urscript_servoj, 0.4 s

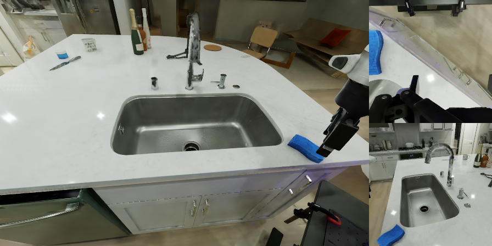R joints -1 -33 0 -143 0 106 0, 351 -5 188, -8 1 -100, 2 100 1, 88. Camera 452 422 474, 48 -55 -68, -72 -69 4
servoj([-0.0114, -0.5729, -0.0048, -2.4961, -0.0021, 1.8438, -0.0048])
rq_move(0)

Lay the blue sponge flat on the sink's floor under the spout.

servoj([-0.0716, -0.6868, -0.0676, -2.6768, -0.0631, 2.0392, -0.0372])
